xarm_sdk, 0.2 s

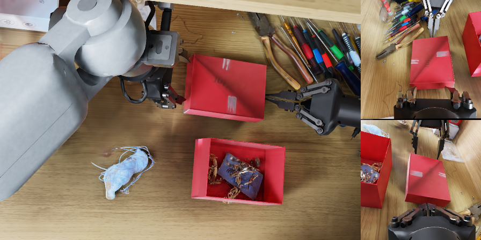R 375 -166 23, 28 68 -68, 94 -6 32, 6. L 391 -14 29, 10 -59 -80, -98 7 -17, 62. Camera 136 210 859, 21 -25 -94, 1 -97 26
right.set_servo_cartesian([375.0, -165.6, 22.7, 154.8, -41.0, 103.3])
right.set_gripper_position(53)
left.set_servo_cartesian([391.2, -13.7, 29.1, -168.4, -34.9, -100.5])
left.set_gripper_position(594)

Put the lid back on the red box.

right.set_servo_cartesian([377.9, -158.2, 24.5, 154.5, -41.2, 103.3])
right.set_gripper_position(54)
left.set_servo_cartesian([389.4, -20.7, 28.5, -168.5, -34.7, -100.5])
left.set_gripper_position(592)
